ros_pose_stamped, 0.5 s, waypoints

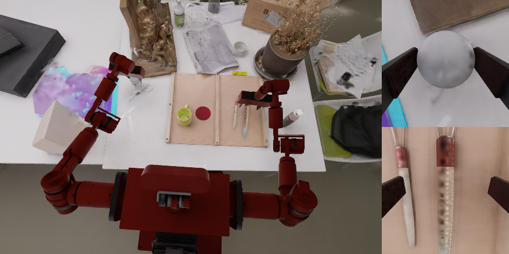R 529 -346 58, 15 -1 -99, -9 -100 0, 93. L 646 314 98, 29 -3 -96, -10 -99 0, 60. Camera -2 -32 1166, 33 1 -94, 6 -100 1
right_pose: {position: {x: 0.5290, y: -0.3456, z: 0.0580}, orientation: {x: 0.996, y: -0.044, z: 0.074, w: 0.004}}
right_gripper: {position: 0.0930}
left_pose: {position: {x: 0.6462, y: 0.3145, z: 0.0976}, orientation: {x: 0.988, y: -0.052, z: 0.146, w: 0.006}}
left_gripper: {position: 0.0602}

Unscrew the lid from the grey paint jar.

right_pose: {position: {x: 0.5269, y: -0.3453, z: 0.0549}, orientation: {x: 0.996, y: -0.043, z: 0.072, w: 0.005}}
right_gripper: {position: 0.0935}
left_pose: {position: {x: 0.5765, y: 0.2161, z: 0.1816}, orientation: {x: 0.933, y: -0.328, z: 0.133, w: 0.072}}
left_gripper: {position: 0.0195}
